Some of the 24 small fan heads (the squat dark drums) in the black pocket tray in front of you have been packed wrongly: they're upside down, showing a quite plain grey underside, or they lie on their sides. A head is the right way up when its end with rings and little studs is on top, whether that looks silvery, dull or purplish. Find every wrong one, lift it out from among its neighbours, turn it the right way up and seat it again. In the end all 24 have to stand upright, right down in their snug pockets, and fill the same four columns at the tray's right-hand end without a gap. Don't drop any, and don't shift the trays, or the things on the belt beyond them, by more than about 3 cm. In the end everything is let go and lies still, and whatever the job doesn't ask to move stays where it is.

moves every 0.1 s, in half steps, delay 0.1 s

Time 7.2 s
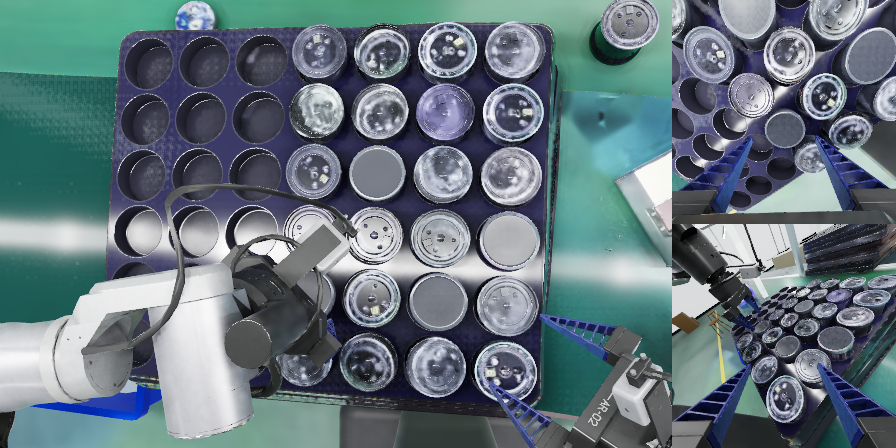C580 R520675226421534550561538570097e578644127 L460684240510599510571500430092e393616217

R493502501500498503500 L499502498497500503500
R494502500498496504500 L502502499
R493502498 L503504500497502503500
R493502501500496503500 L502504499
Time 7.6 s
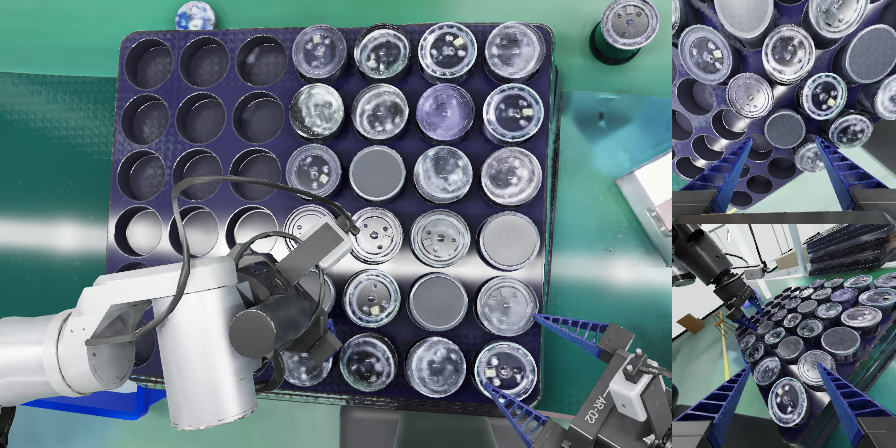C580 R519675226419533549558540571097e579645129 L460685240509599508571499429092e394615218

R493502501 L500504497498502501500e502486509
R497502500 Le501484507
hold
hold
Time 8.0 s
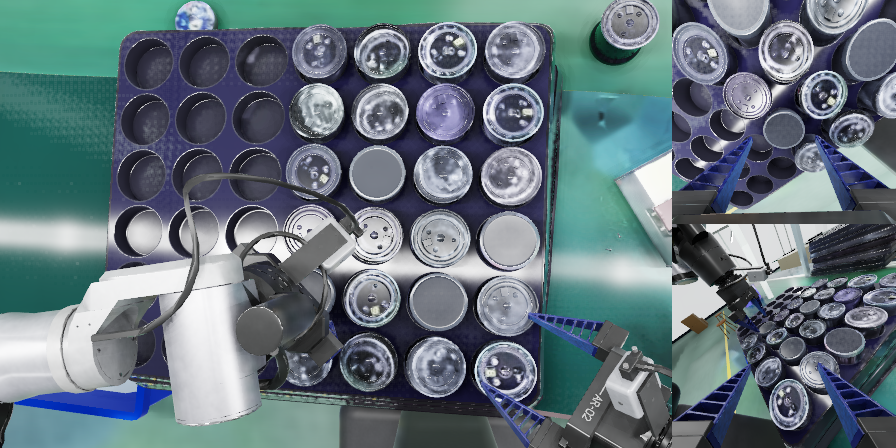C580 R518675226418532547557541571097e579645130 L460686239508599507570499428092e394614219

hold
L500514500
L500528500
L500522497
L502518499
